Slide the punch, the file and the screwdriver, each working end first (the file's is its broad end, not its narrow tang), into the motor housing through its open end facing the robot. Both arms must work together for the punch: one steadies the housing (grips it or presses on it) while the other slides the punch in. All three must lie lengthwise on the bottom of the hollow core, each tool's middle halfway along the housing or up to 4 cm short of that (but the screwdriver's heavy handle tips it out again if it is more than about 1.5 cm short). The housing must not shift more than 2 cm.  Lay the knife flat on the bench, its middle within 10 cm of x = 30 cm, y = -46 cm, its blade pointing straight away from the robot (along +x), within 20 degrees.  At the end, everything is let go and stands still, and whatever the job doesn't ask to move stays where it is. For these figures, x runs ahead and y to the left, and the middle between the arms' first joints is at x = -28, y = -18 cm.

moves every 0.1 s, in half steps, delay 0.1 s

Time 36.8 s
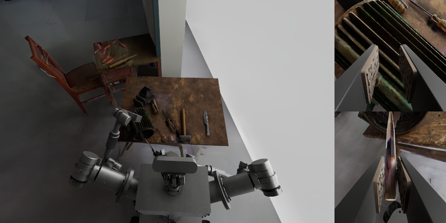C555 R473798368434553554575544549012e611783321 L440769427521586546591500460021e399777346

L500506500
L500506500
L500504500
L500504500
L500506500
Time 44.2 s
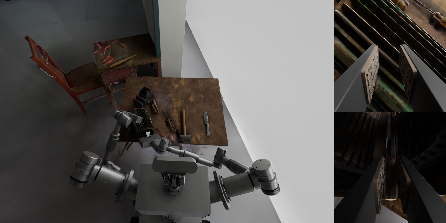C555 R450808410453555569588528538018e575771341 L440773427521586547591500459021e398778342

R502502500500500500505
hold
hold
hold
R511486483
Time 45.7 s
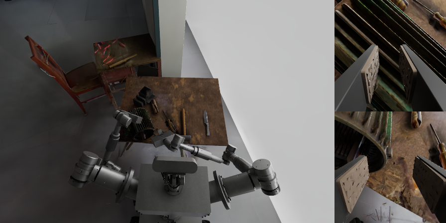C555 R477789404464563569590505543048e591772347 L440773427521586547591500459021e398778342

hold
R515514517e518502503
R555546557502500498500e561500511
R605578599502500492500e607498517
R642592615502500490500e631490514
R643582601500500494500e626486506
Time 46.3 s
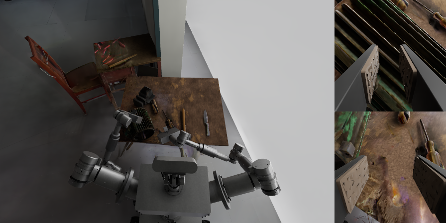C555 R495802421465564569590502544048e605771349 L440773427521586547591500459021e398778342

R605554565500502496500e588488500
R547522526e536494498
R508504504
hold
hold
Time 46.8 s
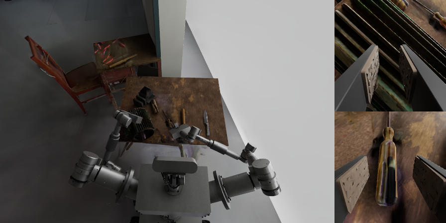C555 R508809429467564569590500543048e620769349 L440773427521586547591500459021e398778343

hold
L496478498
L490454496
L465442486
L443442475
L431444471
L428444469
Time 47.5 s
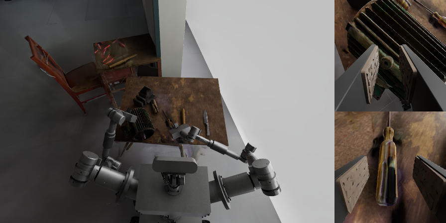C555 R508809429467564569590500543048e620769349 L431762423521587546591500459021e397775349

L459466484
L488490499
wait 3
R498502498
R500506496
R500506496
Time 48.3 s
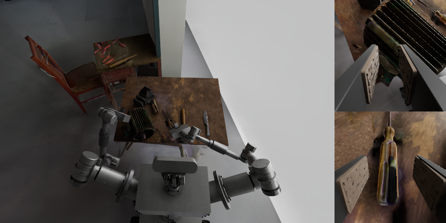C555 R508810429467565569590500543048e620770349 L424756420520586546591500459021e394774352

R500508496
R500504498
R500504498
R500506498
R500508498
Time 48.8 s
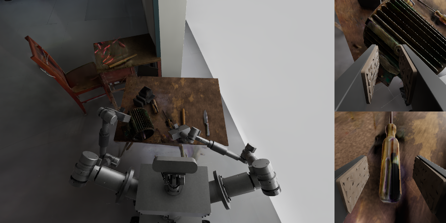C555 R508811428467564569590500543048e620770348 L424756420521586546591500459021e394774352

R500508498
R500504498
R500506498
R500508498
R500508498
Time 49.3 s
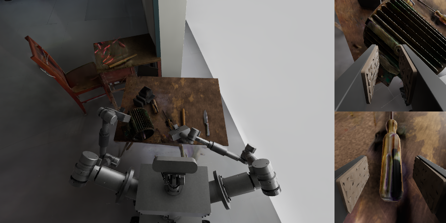C555 R508812427467564569590500543048e620770348 L424756420521586546591500459021e394774352

R500508500
R500506500
R500504500
R500506500
R500508500
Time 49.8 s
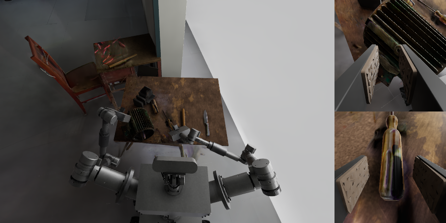C555 R508814427467564569590500543048e620771347 L424756420521586546591500459021e394774352

R500508500
R500506500
R500506500
R500506500
R500508500
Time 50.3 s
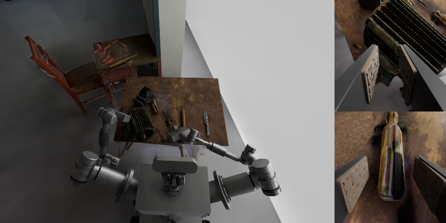C555 R508816427467564569590500543048e620771347 L424756420521586546591500459021e394774352

R500508500
R500504498
hold
hold
hold
R500502500500502500460
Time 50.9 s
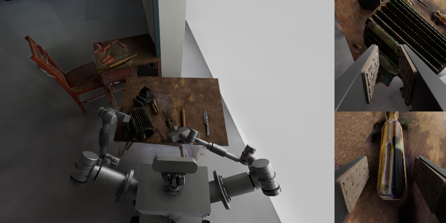C555 R508817427467564569590500543048e619771346 L424756420521586546591500459021e394774352

R500500500500502500460
R498500500500500500470
R500500502500500500476
R500500500500500500476
R500500500500500500476
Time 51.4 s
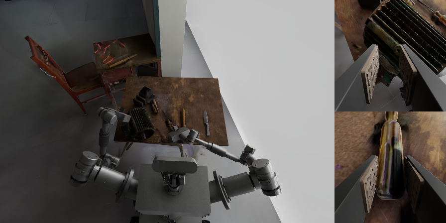C555 R507817427467564569590500543025e620772346 L424756420521586546591500459021e394774352

R499476488
R501450474
R497438446496498508490
R496434426493496514490
R498440416491494514490
R498444412491494516490
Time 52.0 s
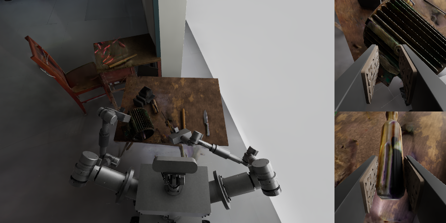C555 R507802412460565565589509545025e623772343 L424756420521586546591500459021e394774352

R498446410491496516490
R498446410489496517490
R496444410489494517490
R498444410491494516490
R498444410491494518490
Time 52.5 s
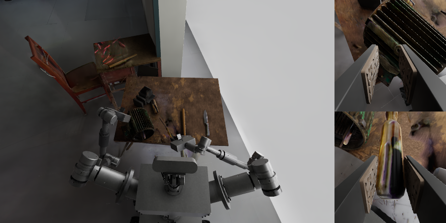C555 R506787388448563557584526548025e629774335 L424756420521586546591500459021e394774352

R498446410491494518490
R498446410491494516490
R496444410489494517490
R496444410489494517490
R496444408491494516490
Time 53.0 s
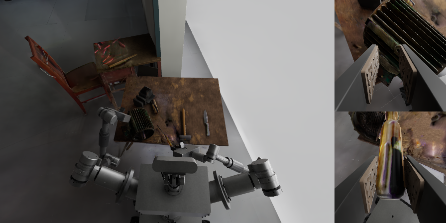C555 R505773365435559549576544548025e631776327 L424756420521586546591500459021e394774352

R497468446494498510490
R499492486
hold
hold
hold
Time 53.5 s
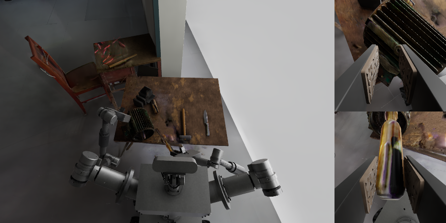C555 R504769358432557546573549548025e630778323 L424756420521586546591500459021e394774352

hold
R492504500e498500500
R472524503496502506490e496504492
R446550505492502510490e493508480
R430572501491502512490e487512475
R421586490489502515490e485512471
R425594478491500512490e484512469
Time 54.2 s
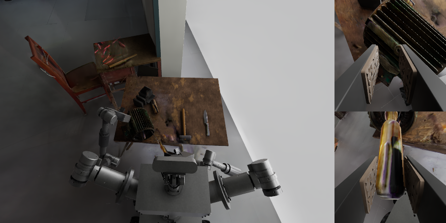C555 R490783358427553544569558543025e628780319 L424756420521586546591500459021e394774352

R432590467494496510490e485510473
R448572464496496508490e489508479
R469544473496498506490e493504486
R487518489e498502494
R498504498
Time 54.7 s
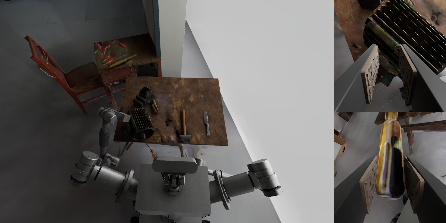C555 R479799352423550541564565542025e625781315 L424756420521586546591500459021e394774352

hold
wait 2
R493504518502500498490e489500513
R477512561508504492490e460502536
R455518612511512485490e423502560
R437512641513514483490e394498575
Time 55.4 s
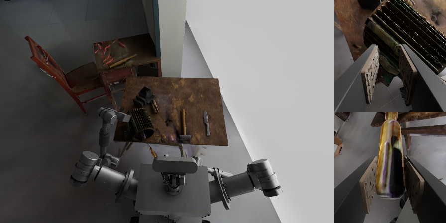C555 R476801361427552544568560542025e620781319 L424756420521586546591500459021e394774352

R425502648515514481490e378486580
R422494634513514481490e371476572
R427490606507512482490e381470558
R441486571505510486490e402470543
R462488536504506492490e441480523
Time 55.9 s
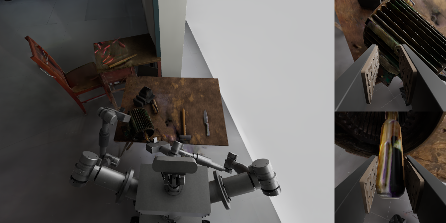C555 R458802396444559559583542537025e591777336 L424756420521586546591500459021e394774352

R483494511e476492507
R496500502
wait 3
R500500502
R500502506
R500502508
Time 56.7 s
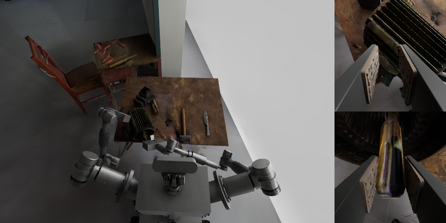C555 R456802397446559559584541536025e585775338 L424756420521586546591500459021e394774352

R500502508
R498500508
R498500508
R500502508
R500502506
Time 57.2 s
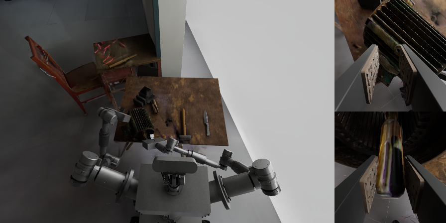C555 R456802399446559559584541536025e585775339 L424756420521586546591500459021e394774352

R500502508
R500502508
R500502506
R498502506
R498502508
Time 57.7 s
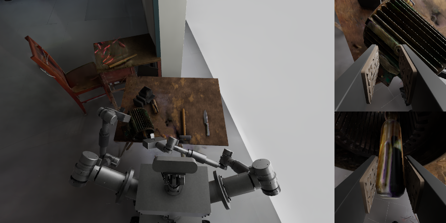C555 R456803401446559559584541536025e585775340 L424756420521586546591500459021e394774352

R500502508
R500500506
R500500508
R500502508
R500502508
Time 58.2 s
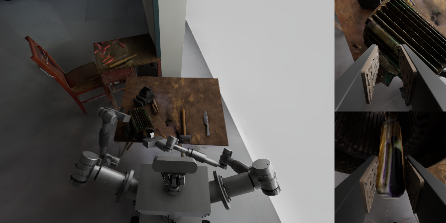C555 R455803403446559559584541536025e585774341 L424756420521586546591500459021e394774352

R498502508
R498502508
R500502506
R500502506
R500504508
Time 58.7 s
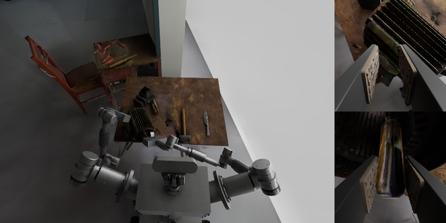C555 R455804405446559560584541536025e585774341 L424756420521586546591500459021e394774352

R500504508
R500504506
R500506502
R500506502
R500508502
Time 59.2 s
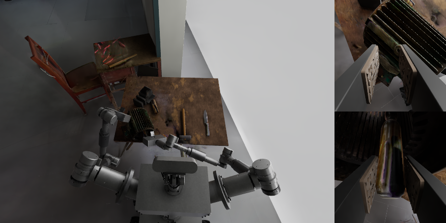C555 R455804406446559560584541536025e585773342 L424756420521586546591500459021e394774352

R500508500
R500506500
R500508500
R500510500
R500500500
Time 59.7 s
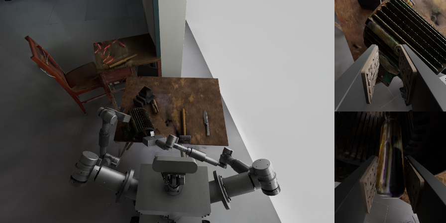C555 R455805407445558560584541537025e585774342 L424756420521586546591500459021e394774352

R500500500
hold
hold
R500500500500500500514
R500502500500500500512
